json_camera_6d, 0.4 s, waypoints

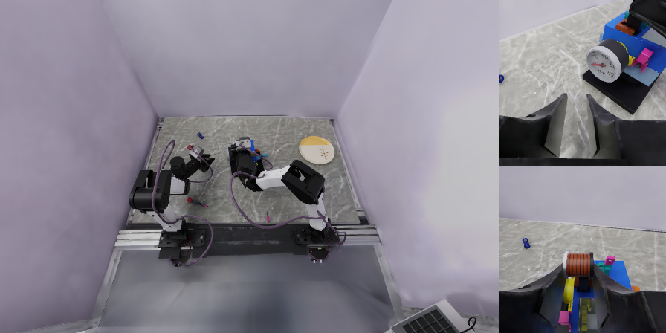R -52 -110 953, -16 -88 45, 99 -13 10, 34. L -200 -48 991, 62 -62 49, 78 53 -32, 27. Camera 937, 2 -53 -85
{"right": {"position": [-0.052, -0.110, 0.953], "rotation": [0.029, -0.461, -0.887, 0.987, -0.129, 0.099], "gripper": 0.034}, "left": {"position": [-0.200, -0.048, 0.991], "rotation": [0.063, -0.579, -0.813, 0.783, 0.534, -0.320], "gripper": 0.027}}

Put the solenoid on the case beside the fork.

{"right": {"position": [-0.053, -0.114, 0.956], "rotation": [0.029, -0.442, -0.897, 0.987, -0.130, 0.097], "gripper": 0.000}, "left": {"position": [-0.200, -0.048, 0.992], "rotation": [0.063, -0.580, -0.812, 0.782, 0.534, -0.321], "gripper": 0.028}}
